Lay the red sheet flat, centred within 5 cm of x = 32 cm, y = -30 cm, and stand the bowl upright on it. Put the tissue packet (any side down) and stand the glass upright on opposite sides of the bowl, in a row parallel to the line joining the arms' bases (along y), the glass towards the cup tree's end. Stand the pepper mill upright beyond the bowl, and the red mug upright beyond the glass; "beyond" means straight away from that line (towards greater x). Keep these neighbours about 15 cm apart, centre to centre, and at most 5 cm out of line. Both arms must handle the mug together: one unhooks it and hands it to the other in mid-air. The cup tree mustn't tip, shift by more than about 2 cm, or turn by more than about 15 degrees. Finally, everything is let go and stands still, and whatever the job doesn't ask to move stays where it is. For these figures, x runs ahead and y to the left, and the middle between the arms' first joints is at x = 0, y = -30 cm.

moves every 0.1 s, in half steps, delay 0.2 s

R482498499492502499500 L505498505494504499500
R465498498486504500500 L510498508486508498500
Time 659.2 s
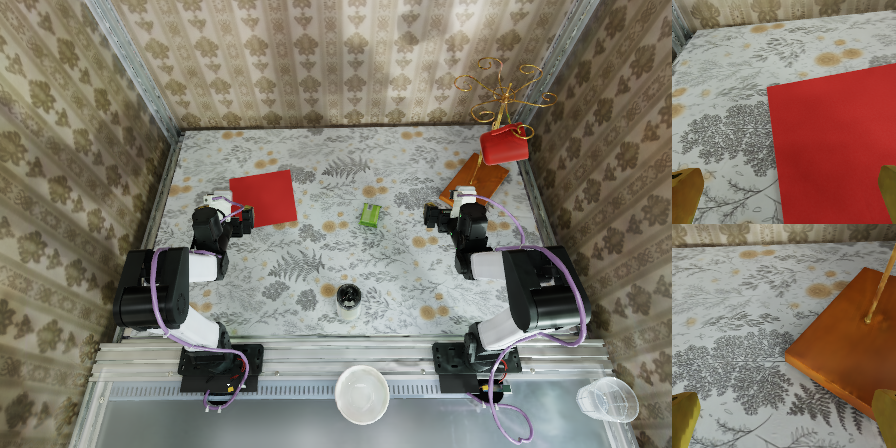C560 R575713390499542591600502500093 L421713390493541591600509503093

R447492499480506499500 L515492516479512498500
R440472506480510501500 L523478525479516496500
R442464506480514501500 L528474523477520496500
R445470501476518500500 L530480519473522497500
R448482493470518501500 L531488513469524497500
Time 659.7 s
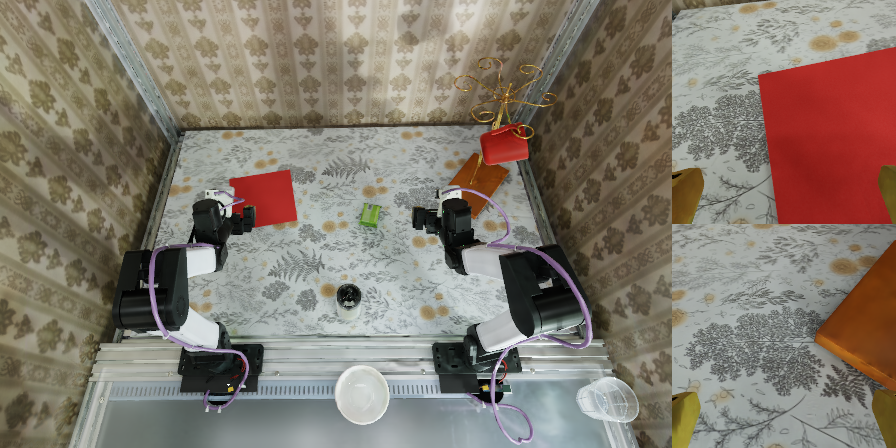C560 R565715390499553585600501501093 L422715392497551586600507500093

R447488489467518500500 L532490511467524498500
R447496487465520500500 L534492510463524498500
R444506483461520499500 L536500510461524499500
R444512479459518497500 L536508506457524499500
R443510477459518497500 L539516501453526500500
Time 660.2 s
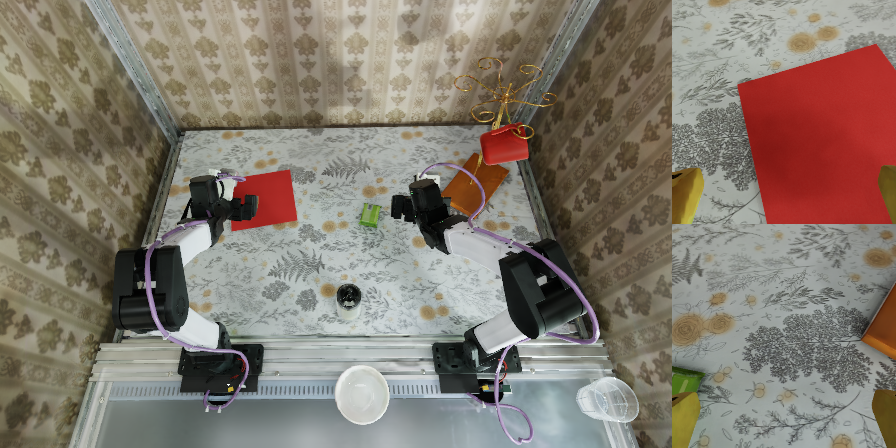C560 R551709391501565576600503496093 L426710397505564577599506489093

R443506477457518497500 L542514499454528502500
R441506476457518497500 L542510499456528502500
R445504473459518497500 L542510495456526504500
R450508468461516497500 L539510493458524503500
R460510466463514498500 L537510492458524503500
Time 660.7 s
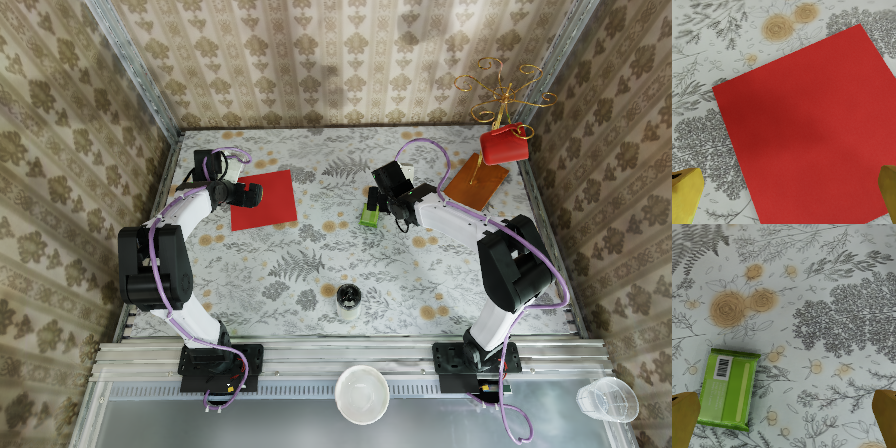C560 R535708391504580560599503488093 L430709402510579560597504477093

R468510467467512498500 L535508490458522505500
R474510470471510499500 L532508488458522505500
R475508472473508499500 L532506486459522507500
R483508474479504498500 L525510479466516506500
R484506476481504497500 L516512473474512504500
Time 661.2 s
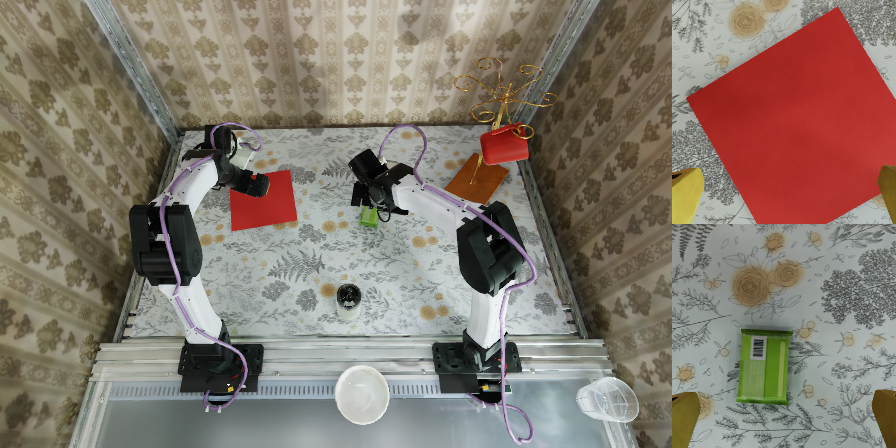C560 R527708390507589546598502482093 L435708406513590542594502466093

R484506478483502497500 L509514470480508503500
R480504481484502499500 L504510479486506502500
R479504483486502498500 L506506489492504501500
R479502481486502498500 L505504493494504501500
R479504481484502499500 L505502495494504501500
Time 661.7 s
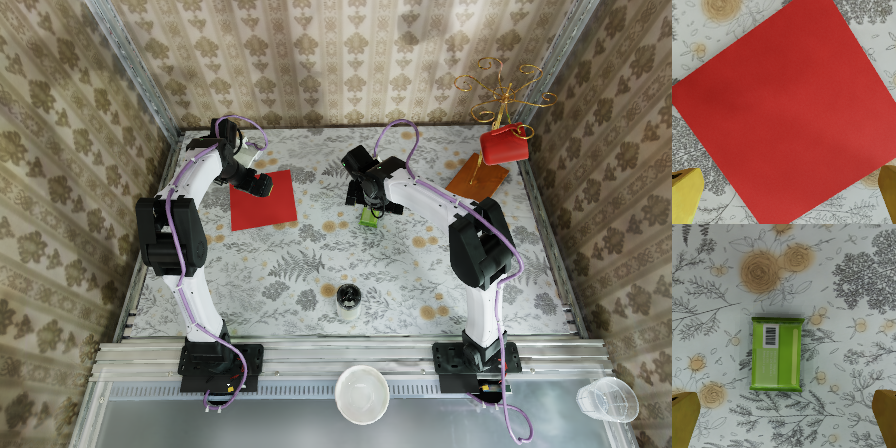C560 R523708389506591540598502480093 L436709404513594532593500462093

R485504482485502496500 L504502497
R491506481487502496500 L504502497
R497506480489502496500 L501502496
R499506482491500495500
R497506484491500497500
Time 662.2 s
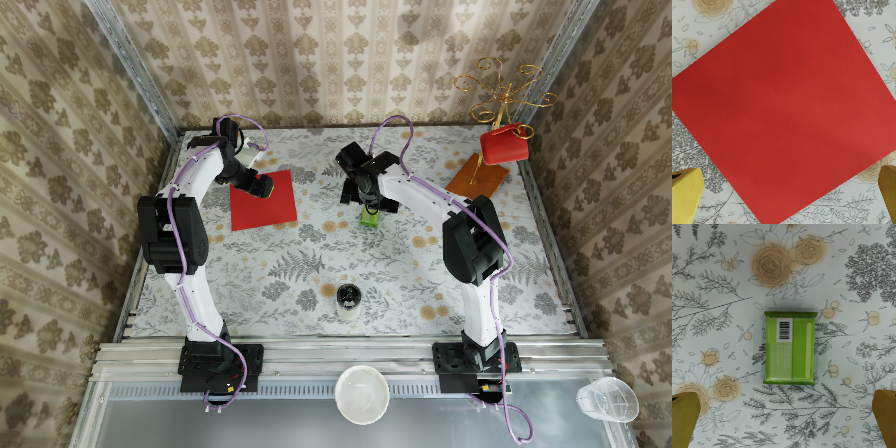C560 R520708389506593536598502478093 L437709403514595529592499460093

R496504487493500497500
R496504489493500497500
R499502492
R501502496
hold
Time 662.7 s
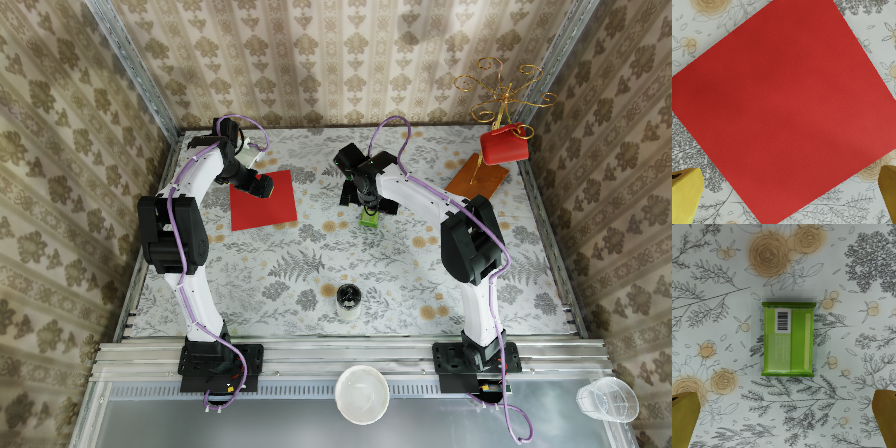C560 R520708387507594534598501478093 L437709403514595529592499460093

hold
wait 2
R504526510502504500500
R507552517502506500500
R508570521502506500500
R512580522
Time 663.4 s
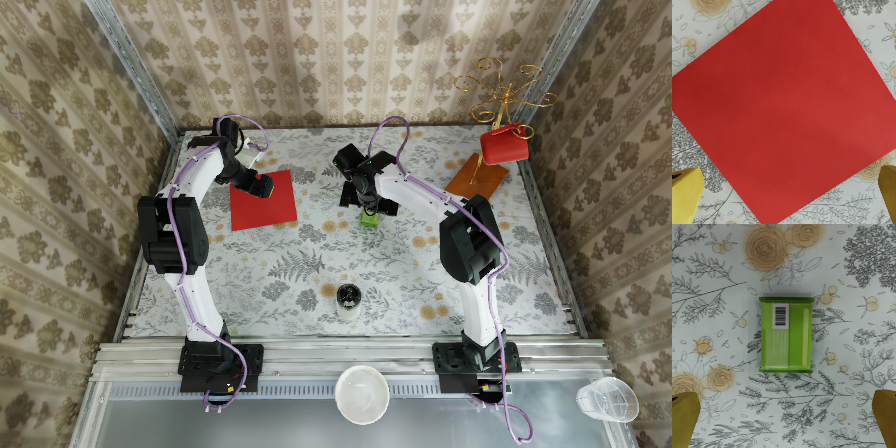C560 R520709387508594532598500478093 L437709403514595529592499460093

R512570522
R512554524
R512544524
R512540520
R513540516
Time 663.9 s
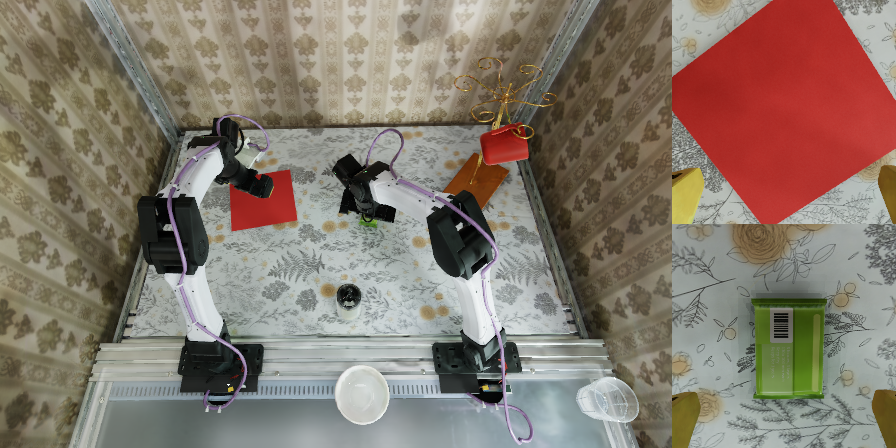C560 R520721389509595531597499477093 L437709403514595529592499460093

R515540514
R514536512
R514534512
R516534509
R516536509
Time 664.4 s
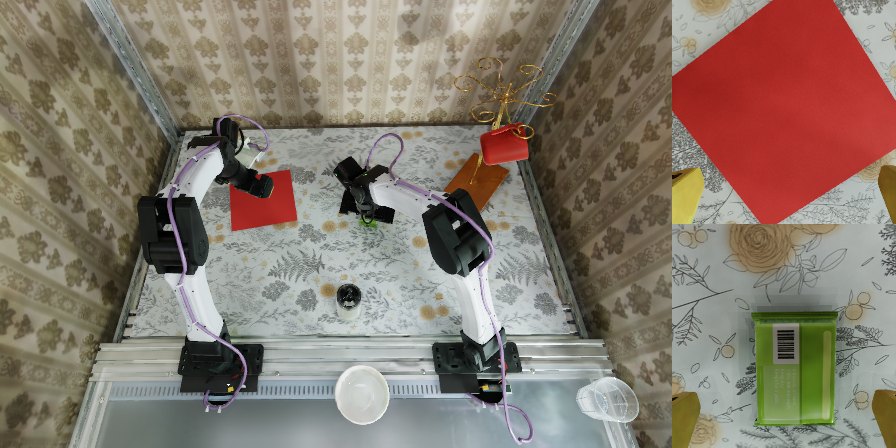C560 R520725391508594532597500475093 L437709403514595529592499460093

R517532507
R515526505
R515520504
R514518502
R514518502
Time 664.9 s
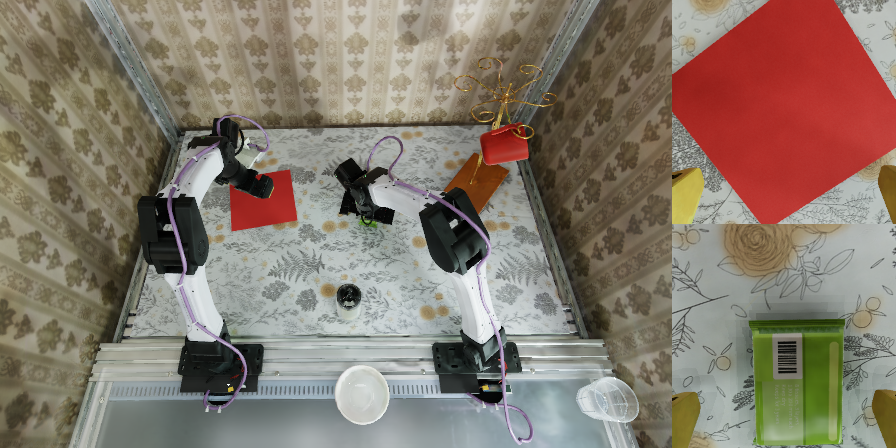C560 R520728392508594533597500475093 L437709403514595529592499460093

R516518501
R514514502
R507506503
hold
hold
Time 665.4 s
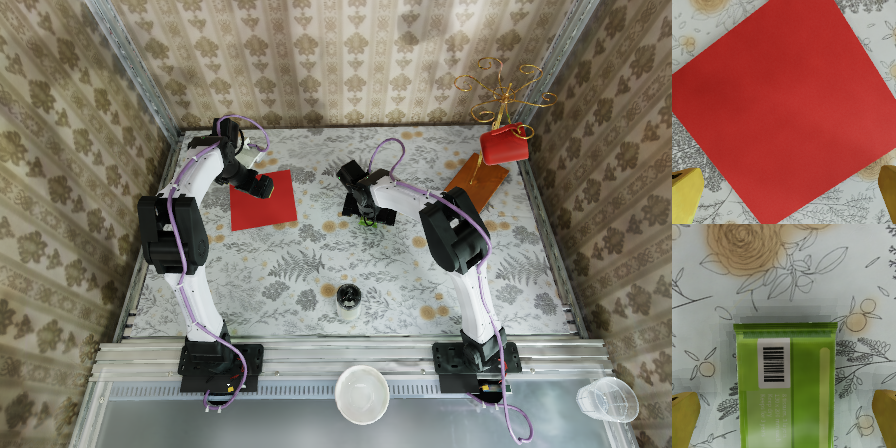C560 R522730392509594532597499475093 L437709403514595529592499460093

hold
hold
hold
R502502498498500500495
R502502498498500500495
R502502498498500500490
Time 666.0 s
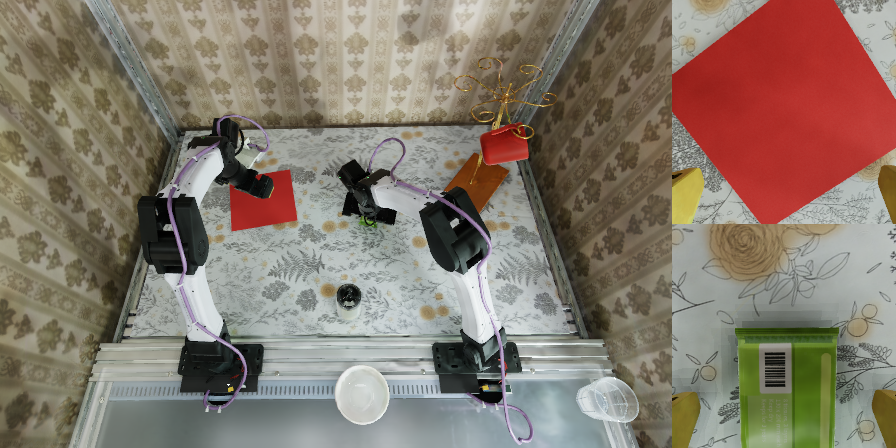C560 R522730393508594533597500476092 L437709403514595529592499460093

R502502498498500500490
R502502498498500500490
R502502498498500500490
R502500498500500500490
R502500498500500498490
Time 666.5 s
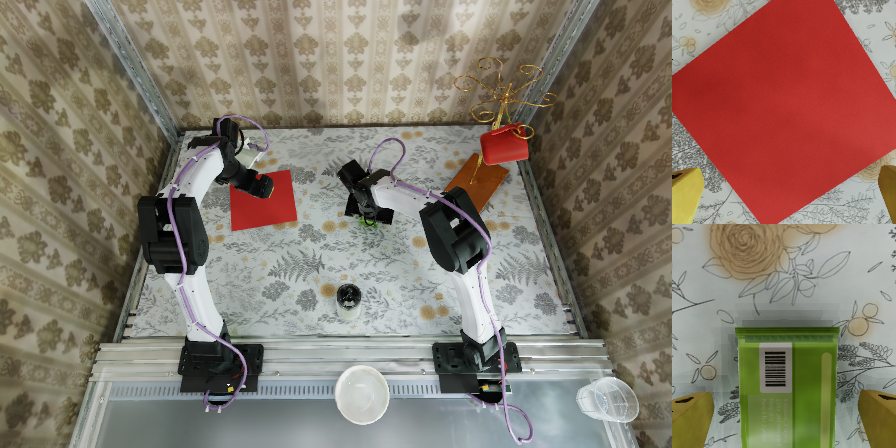C560 R521730393508594533597500476076 L437709403514595529592499460093

R502500500500500498490
R500496502500500500490
R500496502500500500490
R498496502500500500490
R498496502500500500490
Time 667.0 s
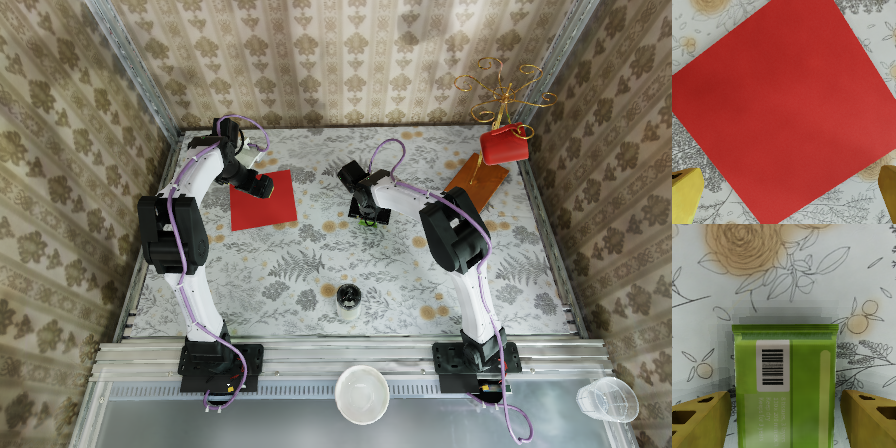C560 R522730392508594532597500476057 L437709403514595529592499460093

R498496502502500500490
R497496505502500500490
R497496505502500500495
R497496505502500500495
R497466505502500502495 L504518510
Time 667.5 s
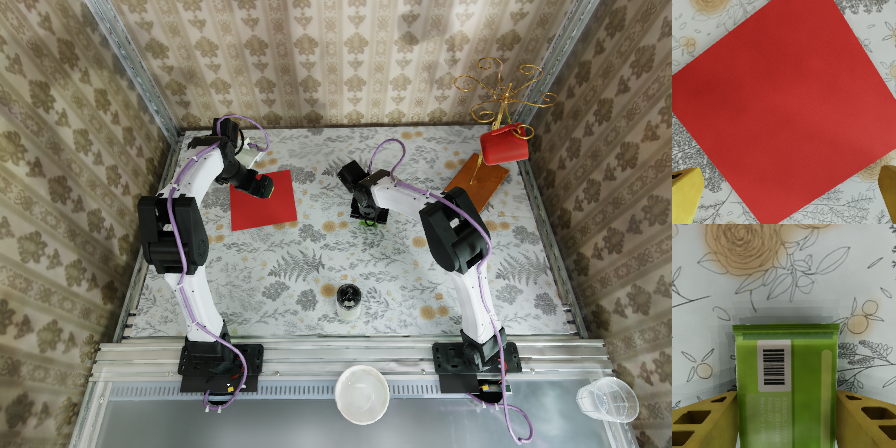C560 R522730392508594532597499476047 L437709403514595529592499460093

R499436504502500502505 L505536517
R498424502 L507544519
R511410492502502500500 L508562523
R523400480502504500500 L510572523
R528398475 L510566523
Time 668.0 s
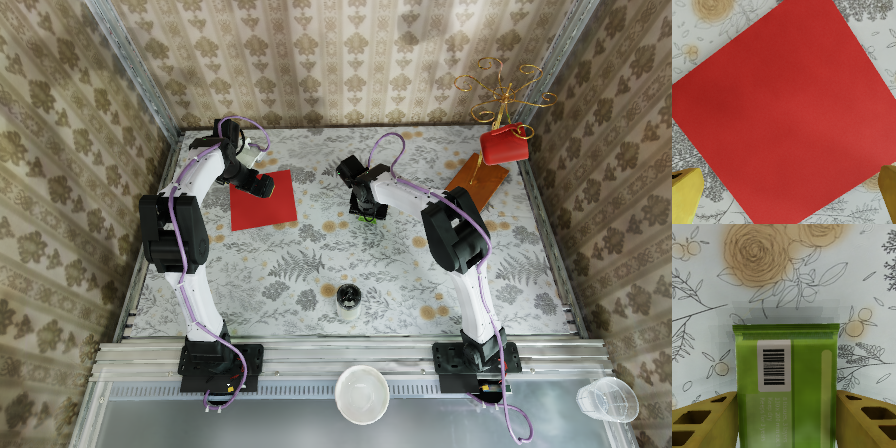C560 R521726393508594532597499476047 L437711405514594531592500460093

R543402466507510503500 L510572521
R554414458509514505500 L507578519
R570434445507516505500 L504582513
R580454433504518501500 L504582510
R578464436504520501500 L503568508
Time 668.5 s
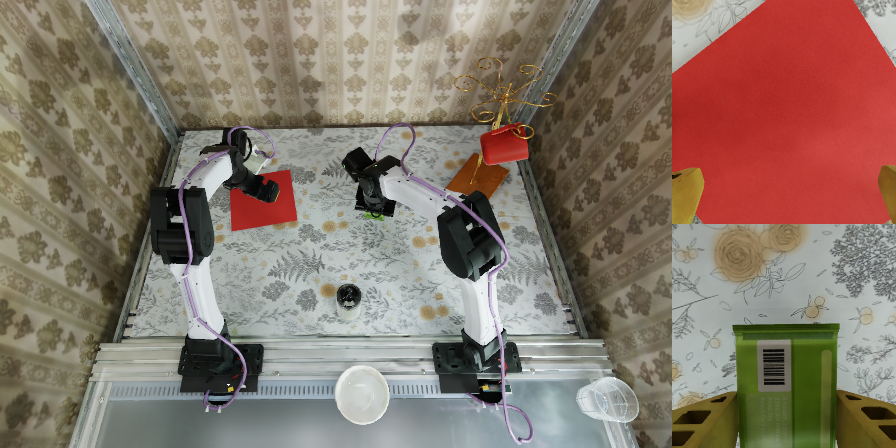C560 R526715388509595531597499474047 L439723408514594530591499459093

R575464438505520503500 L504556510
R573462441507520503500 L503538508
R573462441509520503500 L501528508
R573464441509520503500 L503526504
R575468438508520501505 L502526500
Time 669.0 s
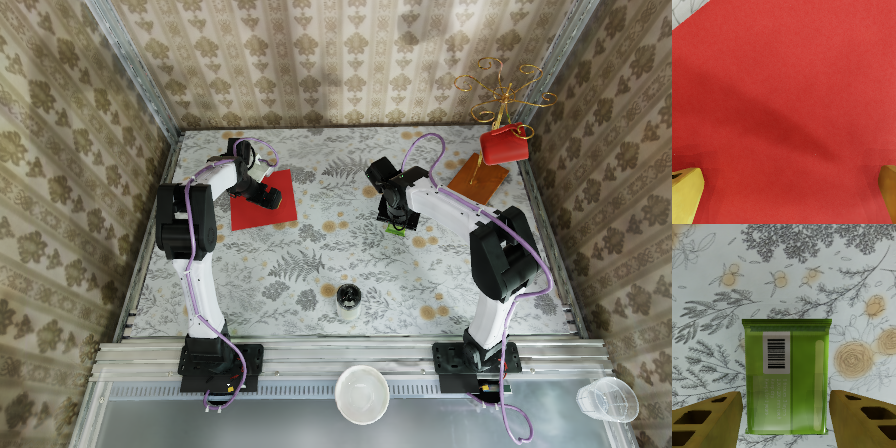C560 R540712376513595528594498466044 L439731409514594531591499459093

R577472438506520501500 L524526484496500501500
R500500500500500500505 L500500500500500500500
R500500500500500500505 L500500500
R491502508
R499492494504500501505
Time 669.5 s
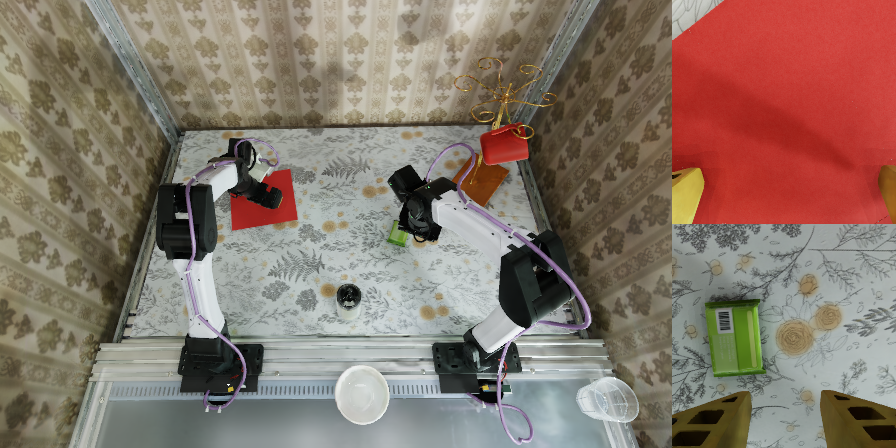C560 R550709369514595527591498459036 L439731410514594532592501460093

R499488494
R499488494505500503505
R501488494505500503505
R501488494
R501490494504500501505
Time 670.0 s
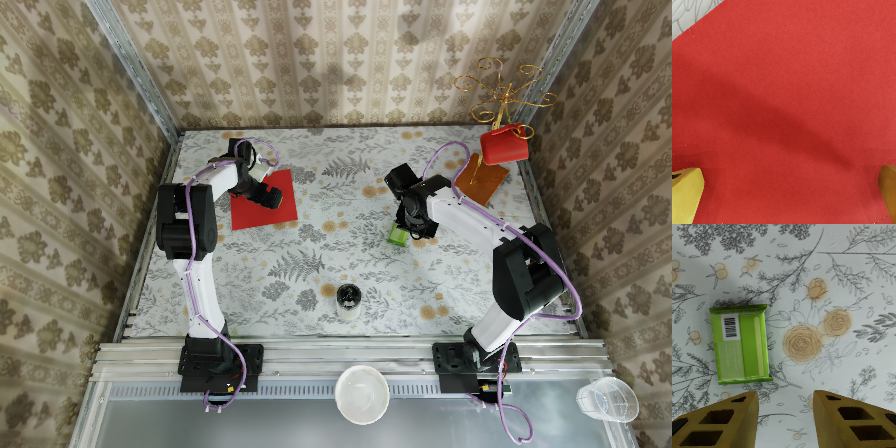C560 R550710370515595527591498459028 L439731410514594532592501460093

R499490494
R499494496502500502505
R499498496502500500505
hold
R500502498500500500505
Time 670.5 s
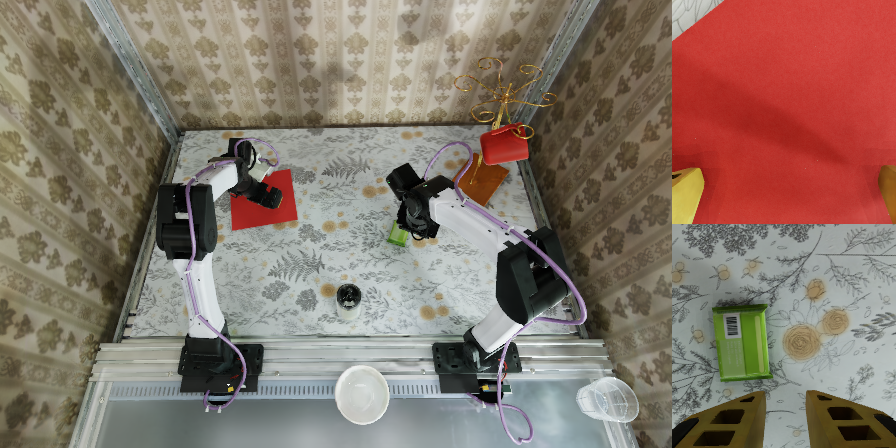C560 R550709369514595529591499459020 L439731410514594532592500460093

hold
R500500502500500500505
R500500500500500500505
hold
R500500500500500500505
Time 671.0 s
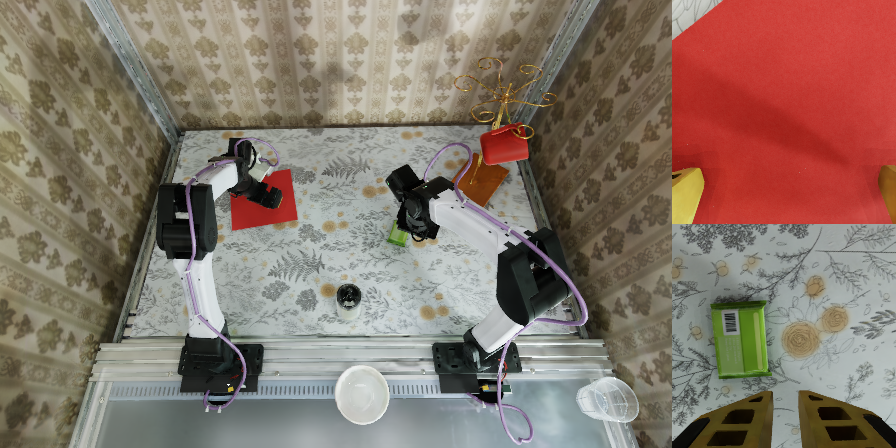C560 R550709369514595528591499460012 L439731410514594532592500460093

R500500500
R502500500500500500505
R500500500500500500505
hold
R500500500500500500505
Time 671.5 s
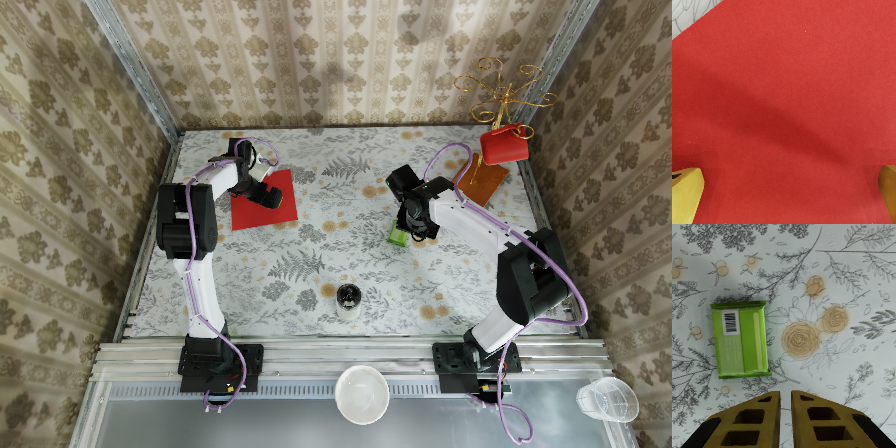C560 R550709368514595528591499460004 L439731410514594532592500460093

hold
R500500500500500500505
R500500500
R500500500 L500508498
L499514496498500500500
R500500500 L499520496496500501500
L499526494494500501500
L499524494494500501500
L499524494
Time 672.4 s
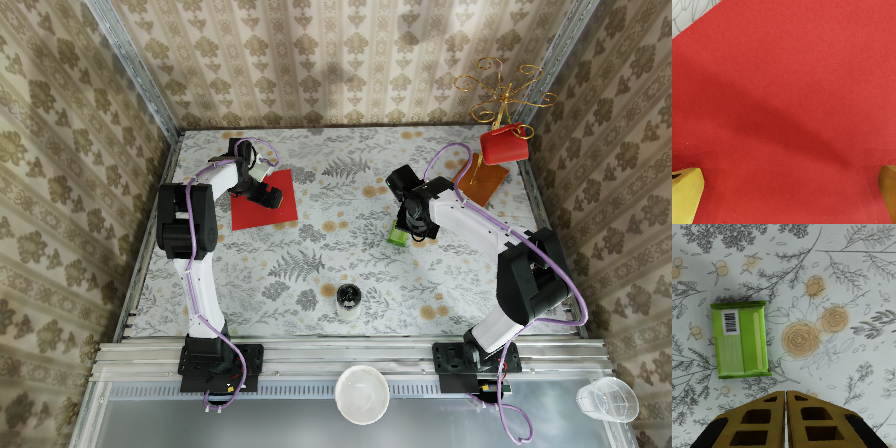C560 R550709368514595528591499460000 L439731410514594531592500460093

L499524494
L499524494
L521524480
L543524466496502501500
L563524455496504501500
L583524441494506501500
L596524431492508501500
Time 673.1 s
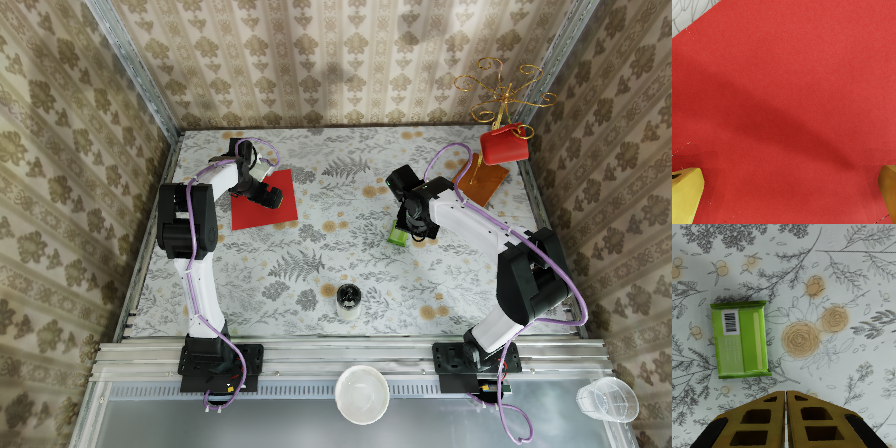C560 R550709368514595528591499460000 L440731410514594532592500460093

L590524421488508502500
L579524415487506504500
L570524415487504504500
L570524411487502504500
L567524409487502504500
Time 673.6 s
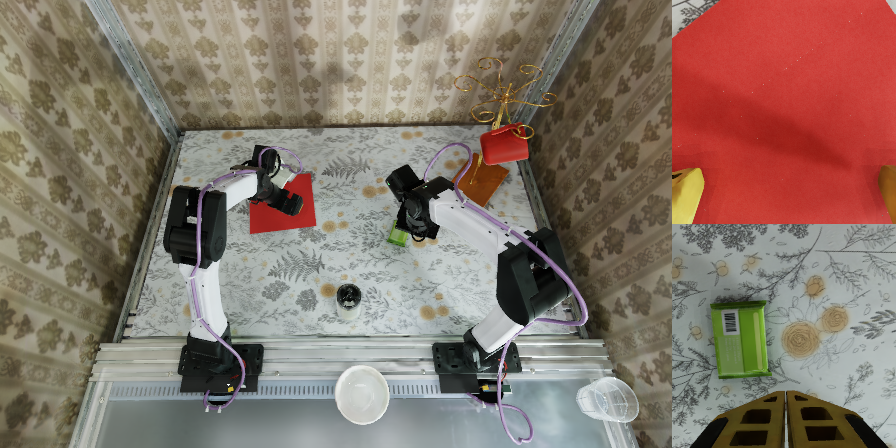C560 R550709368514595528591499460000 L457731405518592535589501454093

L567522407485502507500
L563522408485502507500
L561522406485502507500
L559522405487500506500
L557522405487500506500
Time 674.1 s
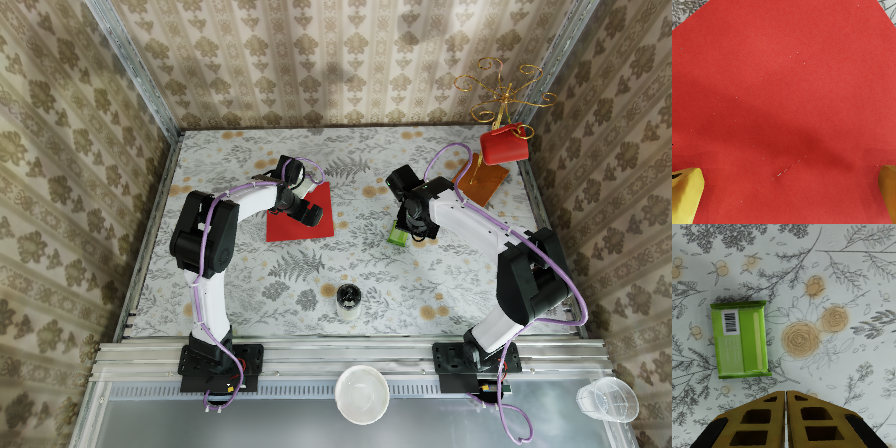C560 R550709368514595528591499460000 L472731396519592534586500450093

L555522405487500506500
L553522408487500506500
L551522408487498506500
L551520406487498506500
L550520404487500506500
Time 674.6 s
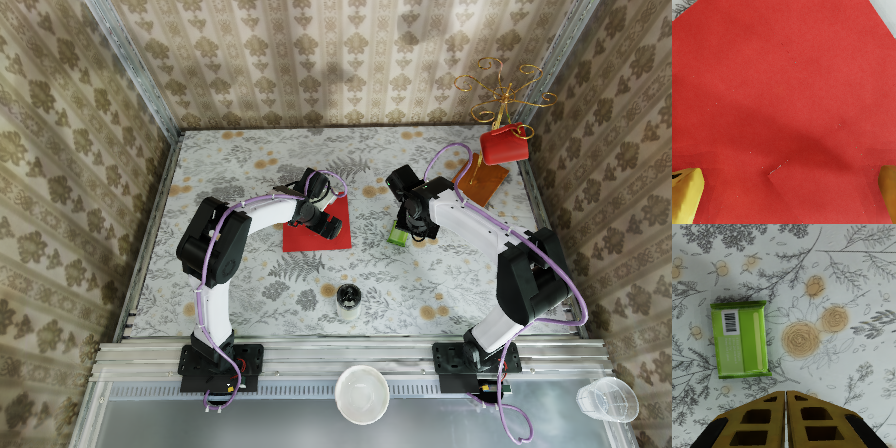C560 R550709368514595528591499460000 L486731386520592533585500447093

L550520404487500506500
L549520406487498506500
L545520407487498506500
L543520411487498506500
L522520429487496508500
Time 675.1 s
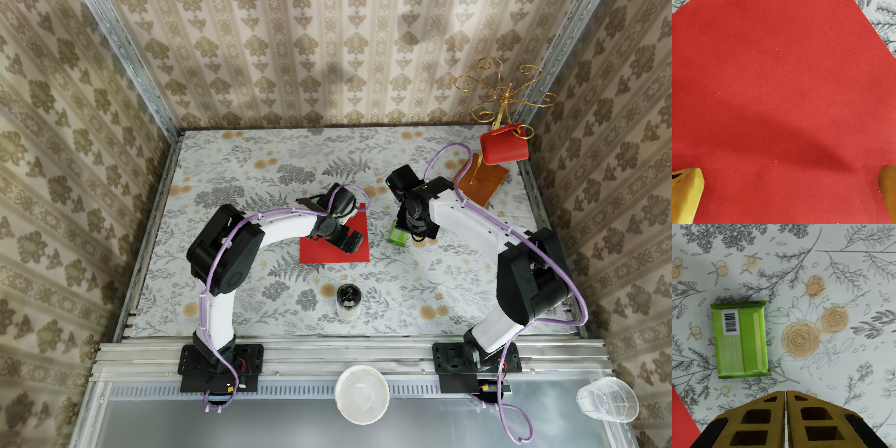C560 R550709368514595528591499460000 L500731375522592532583500444093

L503518449489494508500
L490506463489492508500
L485494470489494508500
L485470470489494508500
L485444474491496506500
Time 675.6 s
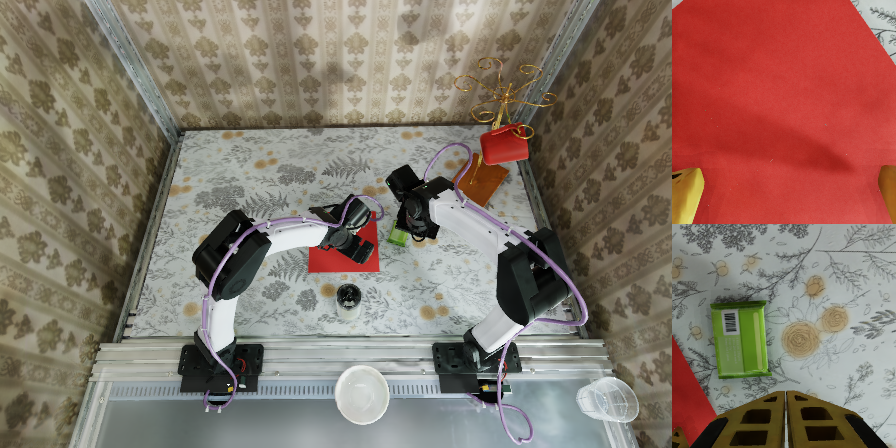C560 R550709368514595528591499460000 L506731369522593531582500443093

L491412481494496503500
L497380492
L502388500507496495500
L500410498509494494500
L495440495508494497500
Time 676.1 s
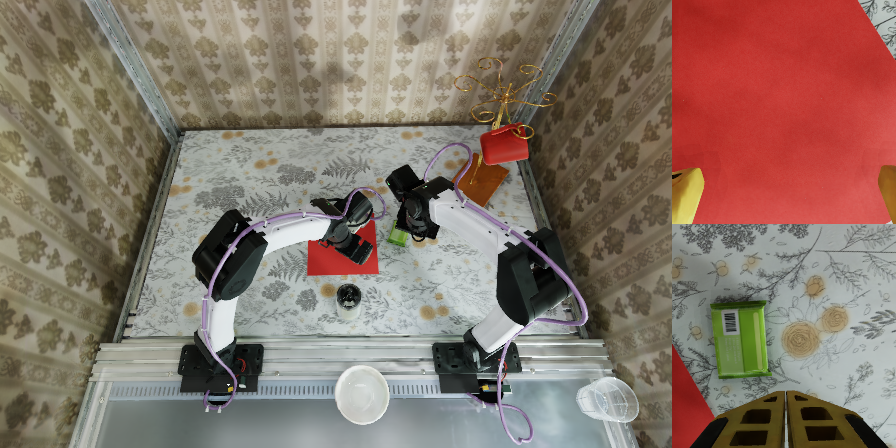C560 R550709368514595528591499460000 L504726365516596523582500443093

L495456495508496497500
L500454500509496494500
L503454504511496494500
L503456506511496494500
L501466506510498496500
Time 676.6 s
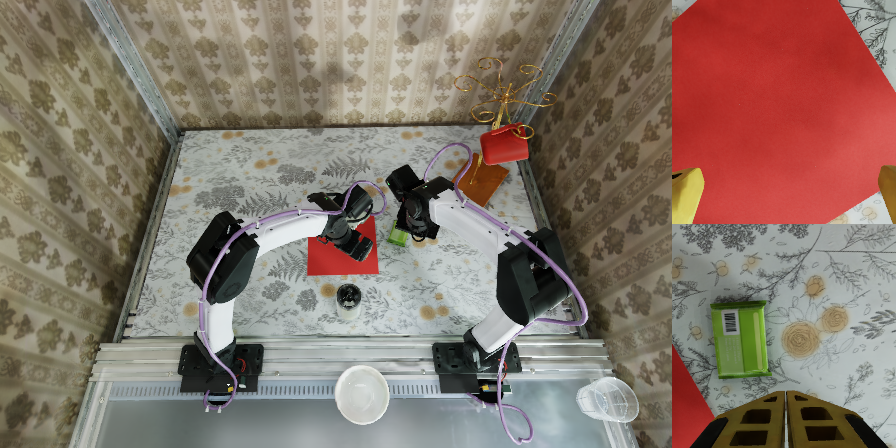C560 R550709368514595528591499460000 L504721364516596522583499444093

L499482506506498499500
L497496507
L497502507
L499500506
L499500506
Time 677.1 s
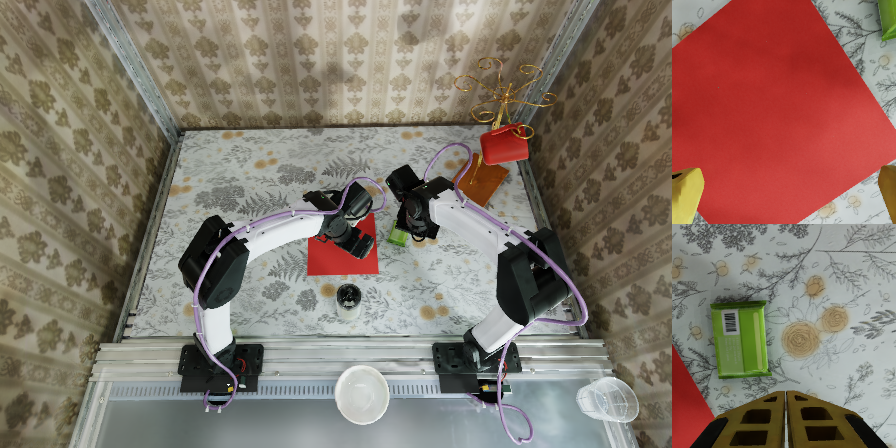C560 R550709368514595528591499460000 L504716364519595525583498444093

L501502504
L500504502
L500506500
L500506500
L500506500
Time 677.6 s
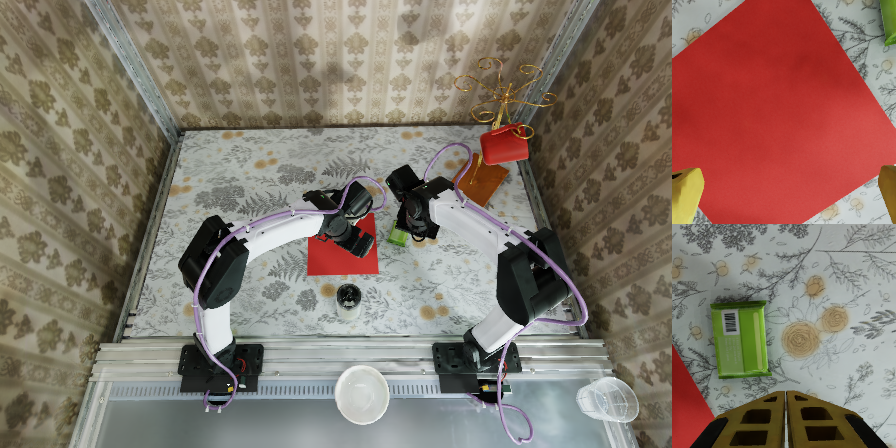C560 R550709368514595528591499460000 L504715365518595527583500445093

L500506500
L500506500
R500500500500500500540 L498476490500502500500
R500500500500500500540 L497448482
R502500500500500500540 L496432478502504498500
R500500500500500500540 L493412473503504495500
R500500500500500500540 L489400469505504495500
R500500500500500500525 L488394466503504495500
R500500500500500500510 L489420471
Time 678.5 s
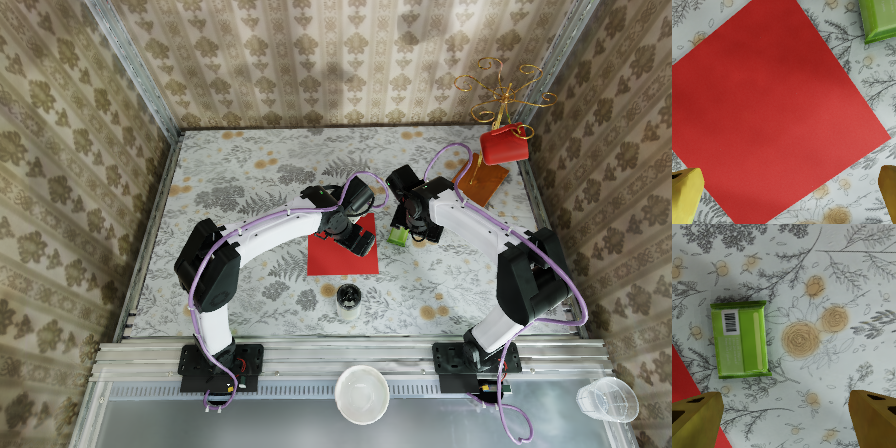C560 R550709368514595528591499460075 L504708363519595527582500443093

R500500500 L484426464502504500500
L480430457500504500500
L481418448502506500500
L485426460504504497500
L481432450505504495500
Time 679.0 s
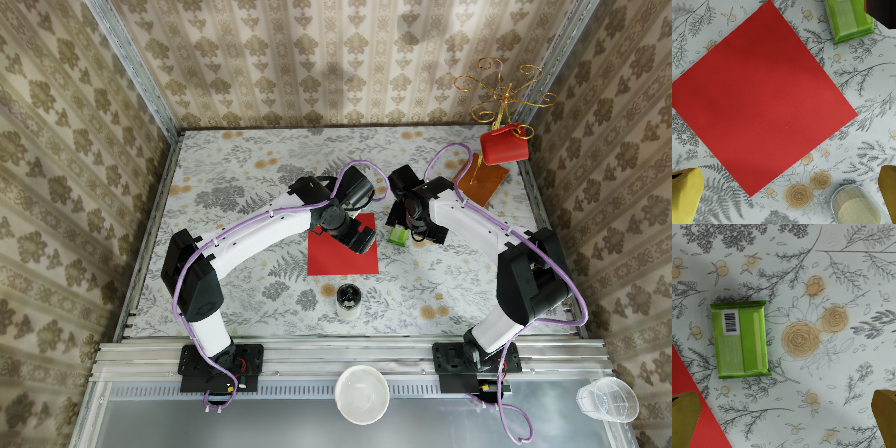C560 R550709368514595528591499460092 L504693357521594528580499440093

L475444439506506497500
L477458447504506497500
R477500508502496500500 L475472435506508497500
R452500514506494501500 L471490426506508497500
R441514522508492501500 L470506412506510497500
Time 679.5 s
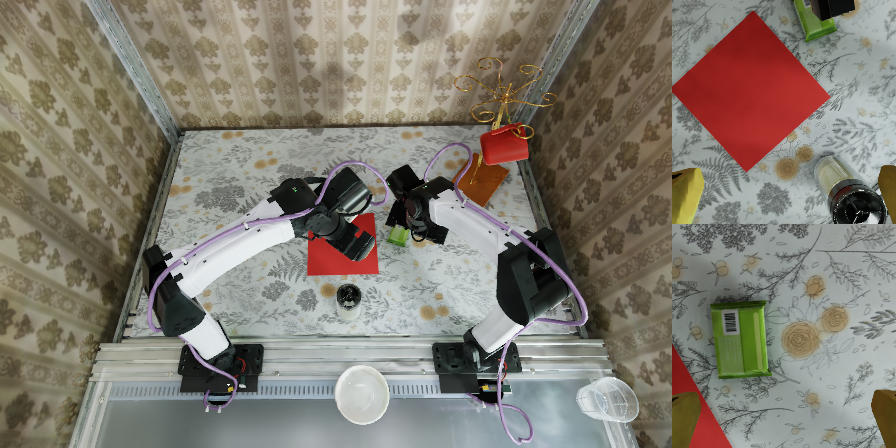C560 R550709368514595528591499460092 L504681349526592530577499436093

R439528535509494503500 L474508411507510493500
R463552545506498501500 L480516420508508490500
R482564546 L485524427510506488500
R491562542506502501500 L492532443508504488500
R500564533 L496534456508502486500
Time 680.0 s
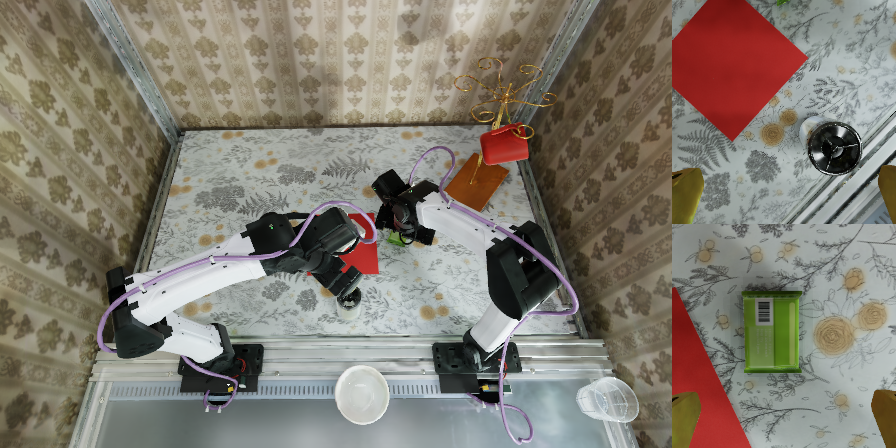C560 R542713370511594531594500465092 L498681329530590530569501428093

R504552522 L503520481508498486500
R506546521 L506518487506498489500
R508544521 L508516490506498487500
R509550519 L506522487506500489500
R513554516497500494500 L502522486504500489500
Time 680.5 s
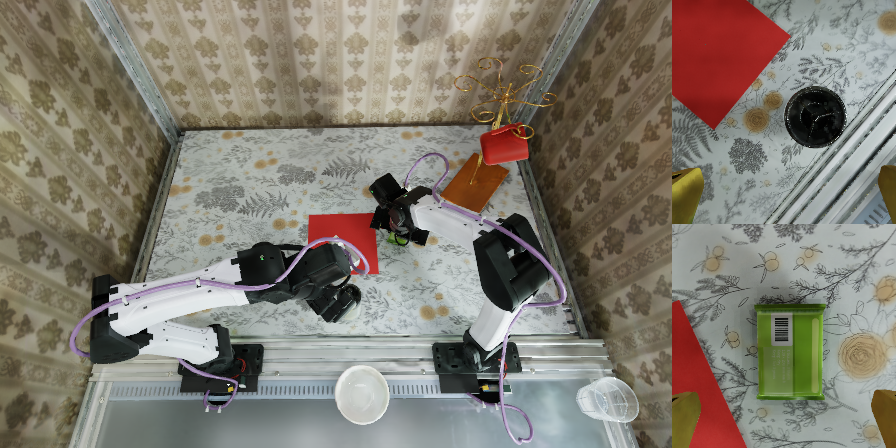C560 R540719374509594534593504465092 L496687320534589531566501425093

R511552514495500495500 L504518487504498489500
R511546514497500494500 L505516491504498489500
R508544513 L505514493505498491500
R510542510 L505514495505498491500
R512544510495498495500 L505514493505498491500
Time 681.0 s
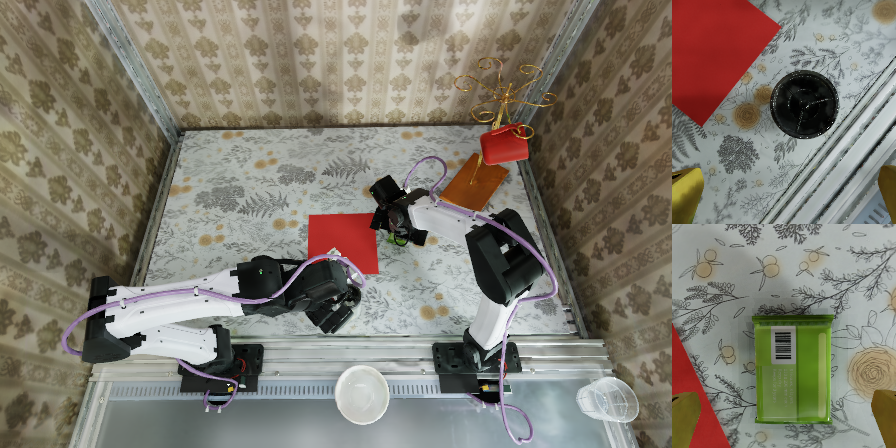C560 R540724376510594534593504464092 L495691317535588531565501424093

R512544510495500495500 L503516493505498491500
R512540510495500495500 L501512496505498491500
R511536506495500495500 L502506502503498491500
R511532502495498495500 L505502503503498491500
R511530502495498495500 L505500503503498491500
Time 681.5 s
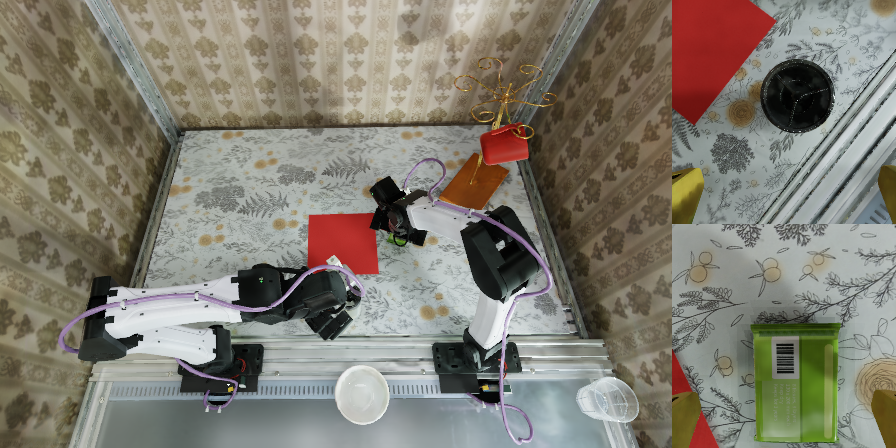C560 R540726377510593534593504464092 L495694315536588532564501424093

R511530502495500495500 L503502504503498493500
R511530502495500497500 L503502504503498493500
R510526500 L503502504
R506514499 L502500502
R500504502
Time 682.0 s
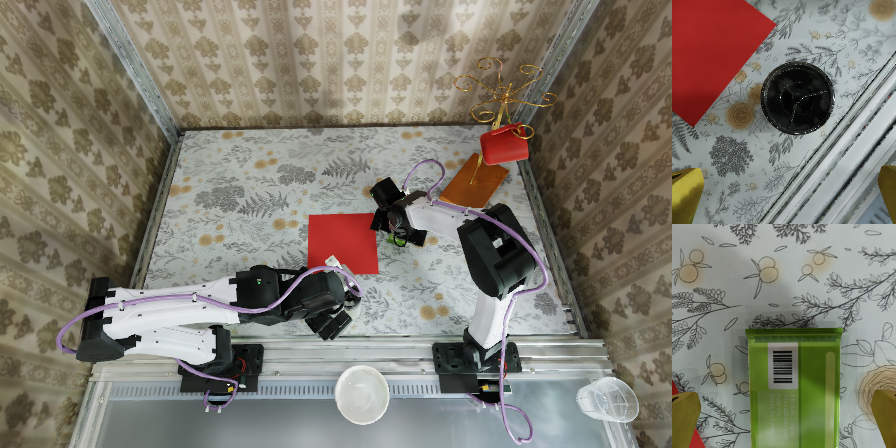C560 R541729378511594533593502464092 L495694315538587533565500424093

hold
hold
hold
hold
R500502500
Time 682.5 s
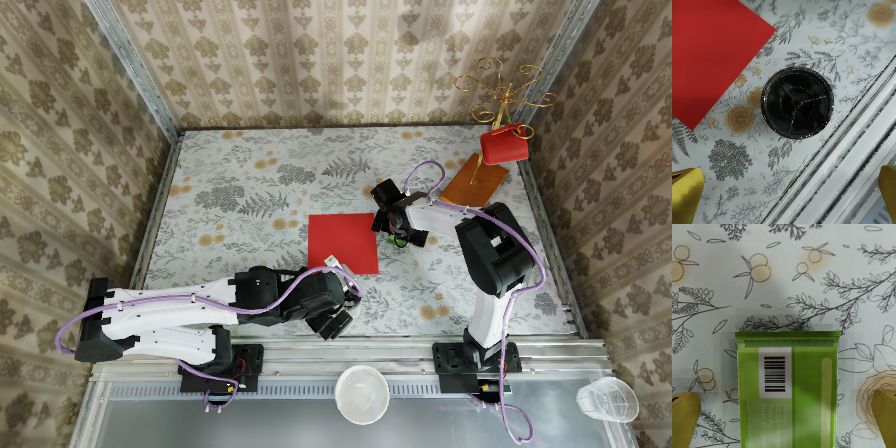C560 R542731378511594533594501465092 L496694315539586534565500424093

R500506500
R500506500500500500495
R500504498500500500495
R500502498500500500490
R500502498500500500490
R502502498500500498490
R502502498500500498490
R501502496500500498490
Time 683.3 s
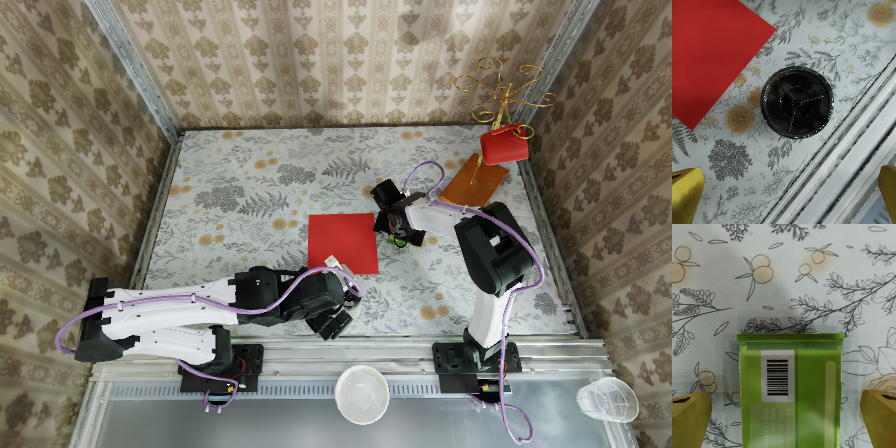C560 R542731378511594533594502465079 L495694315539586534565500424093

R501502496500500500490
R502502498500500500490
R500500500500500500490
R498498500500500500490
R498498500500500500490
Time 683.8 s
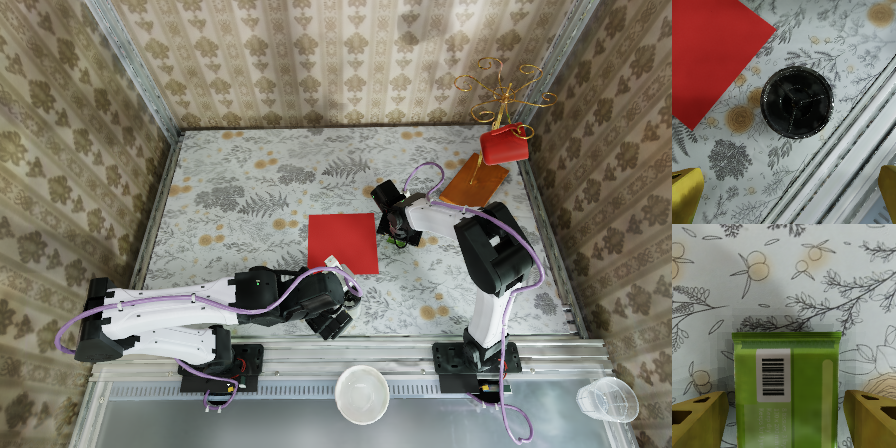C560 R542731378511594533594501465060 L495694315539586534565500424093

R500498500500500500490
R500498500500500500490
R500498500500500500490
R500498500500500500495
R500498500500500500495
